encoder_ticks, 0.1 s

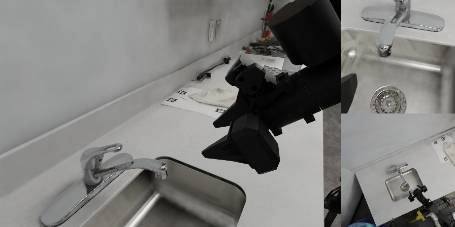R joints 24 106 91 -26 10 9, 489 184 209, 75 13 -65, 18 -98 0, 86. Camera 402 475 405, 45 -76 -47, -86 -51 0
2321,3249,3078,1748,2165,2151,86

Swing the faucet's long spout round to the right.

2335,3364,3180,1759,2183,2167,86
